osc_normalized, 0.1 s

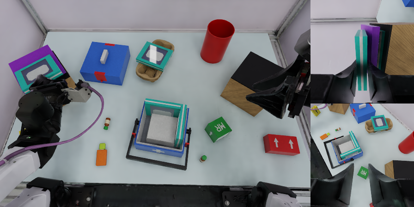R 223 -214 335, 52 76 -38, 83 -56 0, 34. L 336 364 198, 96 23 -17, -14 -11 -98, 20. Camera 0 -2 707, 45 2 -89, 2 -100 -1

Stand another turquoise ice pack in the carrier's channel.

[0.000, 0.000, 0.000, 0.000, 0.000, 0.000, 0.23, -0.005, -0.002, 0.007, 0.000, 0.009, 0.001, 1.00]
